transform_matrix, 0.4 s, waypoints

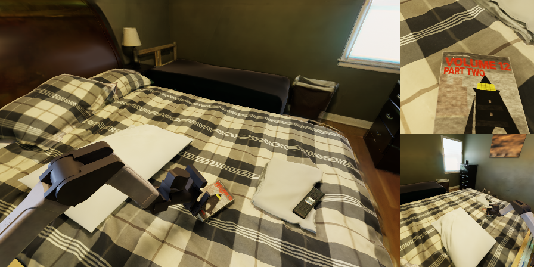R 561 -207 79, 81 -32 -49, -42 -90 -11, 68. Camera 91 -438 728, 75 38 -54, 48 -88 5
matrix: 0.407 -0.422 0.810 0.561 -0.296 -0.900 -0.320 -0.207 0.864 -0.110 -0.491 0.079; gripper: 0.068

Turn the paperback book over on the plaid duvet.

matrix: 0.328 -0.454 0.828 0.536 -0.561 -0.799 -0.216 -0.220 0.760 -0.393 -0.517 0.057; gripper: 0.062
